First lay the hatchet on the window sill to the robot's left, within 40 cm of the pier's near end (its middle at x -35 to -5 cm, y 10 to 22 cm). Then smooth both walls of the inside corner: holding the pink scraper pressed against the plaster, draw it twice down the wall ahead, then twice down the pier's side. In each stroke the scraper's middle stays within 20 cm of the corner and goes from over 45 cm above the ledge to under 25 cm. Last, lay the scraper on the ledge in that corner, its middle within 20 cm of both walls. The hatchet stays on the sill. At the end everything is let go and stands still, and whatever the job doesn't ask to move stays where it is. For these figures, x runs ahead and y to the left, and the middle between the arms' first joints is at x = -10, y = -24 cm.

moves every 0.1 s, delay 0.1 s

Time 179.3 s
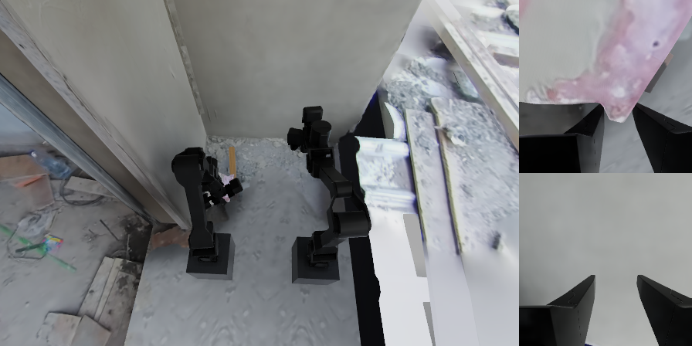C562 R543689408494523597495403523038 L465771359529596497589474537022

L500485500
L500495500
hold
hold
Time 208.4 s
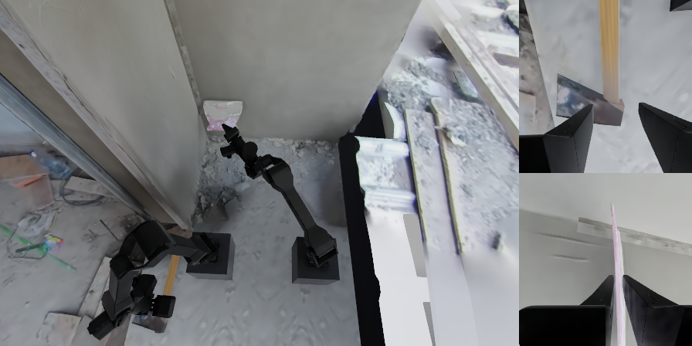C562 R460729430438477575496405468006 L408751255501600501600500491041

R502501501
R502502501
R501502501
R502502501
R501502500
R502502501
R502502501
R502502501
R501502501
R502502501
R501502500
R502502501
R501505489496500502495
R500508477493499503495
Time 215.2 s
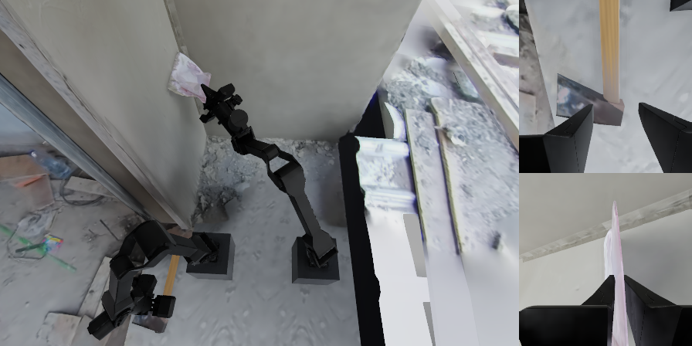C562 R450666423438459567447585503005 L408751255501600501600500491041

R497535500499500496495
R497540499499500495495
R498543499500499494495
R498547499499499494495
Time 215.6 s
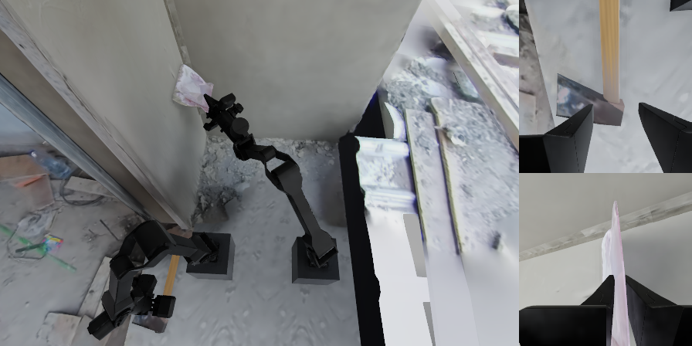C562 R450680423436462567452587504005 L408751255501600501600500491041

R498548499499499495495
R499548499499499495495
R498547499499499494495
R498548499499499494495
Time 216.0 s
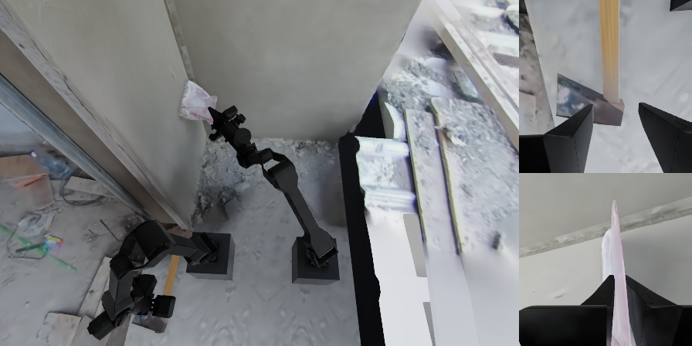C562 R451697423434467567457590503005 L408751255501600501600500491041

R498546499500500494495
R498546498500500494495
R498546498499499495495
R498544498499499495495
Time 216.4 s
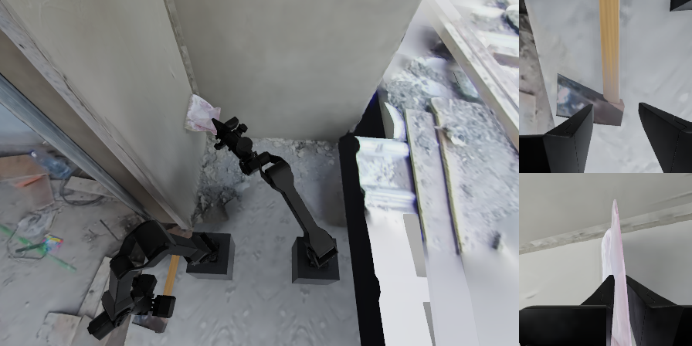C562 R451714423432471568463593503005 L408751255501600501600500491041

R498542498499499495495
R498537499499499495495
R498532499500499496495
R498519498
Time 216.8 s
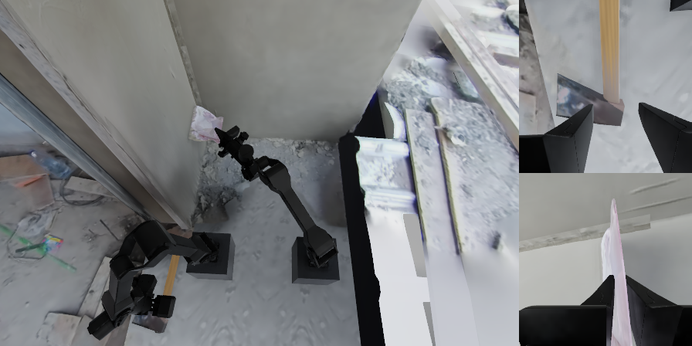C562 R452728424431475568468595502005 L408751255501600501600500491041

R497509497
R496504497
R497503497
R496502497
R497503497
R497503497
R497503497
R497502497
R497503497
R497503497
R498502498
R498502498
R498502498
R498502498
R498502498
R498501498
R498501498
R498502498
R498502498
R498502498
R502506498
R506509498
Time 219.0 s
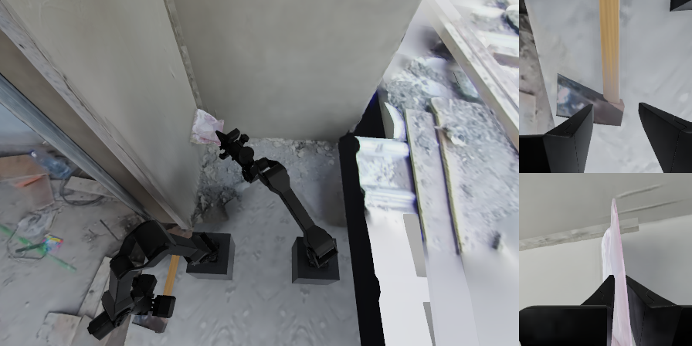C562 R452730423430476568469595502005 L408751255501600501600500491041

R513506498499499499495
R520502499
R521485500
R519467501500501502497
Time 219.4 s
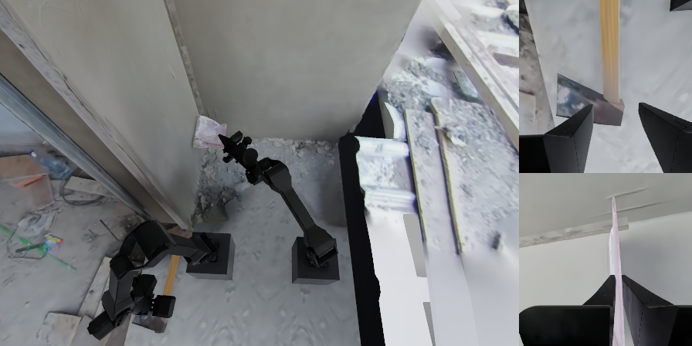C562 R457732421428479566472596500003 L408751255501600501600500491041

R514447501501501506497
R509438500501501509497
R505430501501501509497
R502426500501501509497
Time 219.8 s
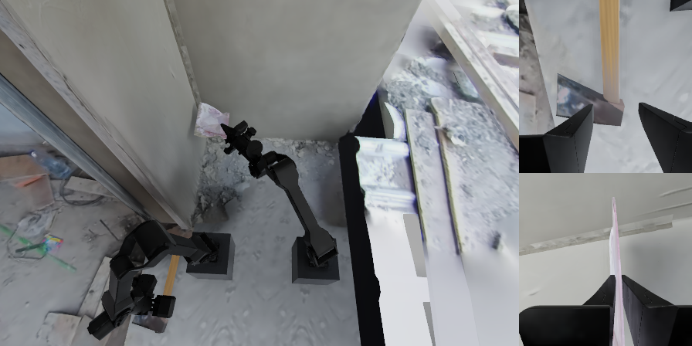C562 R460712421430472566464593501003 L408751255501600501600500491041

R501426501501501508497
R501426500500500508497
R501427501500500508497
R500427501500501509497
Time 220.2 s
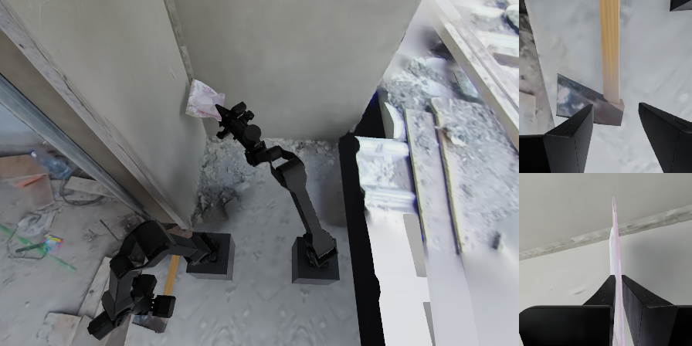C562 R459679421434464566453588501003 L408751255500600501600500491041

R499435501501501508497
R497443501501501506497
R494461501500500504497
R492474501500501503497
